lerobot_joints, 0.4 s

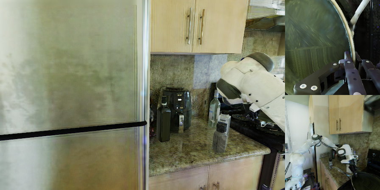R joints 25 50 -70 -112 32 141 -42, 483 -458 117, -11 -45 -88, 22 86 -47, 9. Camera -167 661 530, 91 -36 -22, -37 -93 0
{"j1.pos": 25.5, "j2.pos": 49.7, "j3.pos": -70.0, "j4.pos": -111.5, "j5.pos": 32.2, "j6.pos": 140.6, "j7.pos": -42.3, "grip.pos": 10}

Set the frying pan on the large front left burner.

{"j1.pos": 25.1, "j2.pos": 57.4, "j3.pos": -71.7, "j4.pos": -107.4, "j5.pos": 31.1, "j6.pos": 133.8, "j7.pos": -30.5, "grip.pos": 0}
